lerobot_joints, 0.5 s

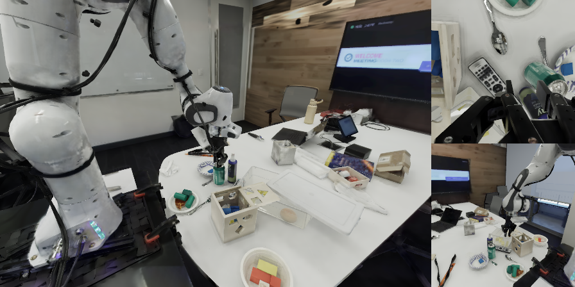R joints 8 15 -2 -142 24 158 -9, 483 65 214, 3 15 -99, 12 98 15, 35. Camera 126 -511 649, 46 77 -44, 86 -52 0
{"j1.pos": 8.3, "j2.pos": 15.4, "j3.pos": -1.6, "j4.pos": -141.7, "j5.pos": 23.9, "j6.pos": 158.5, "j7.pos": -9.4, "grip.pos": 40}

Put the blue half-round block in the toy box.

{"j1.pos": 21.3, "j2.pos": 21.9, "j3.pos": -7.2, "j4.pos": -132.5, "j5.pos": 11.1, "j6.pos": 155.4, "j7.pos": 9.9, "grip.pos": 40}
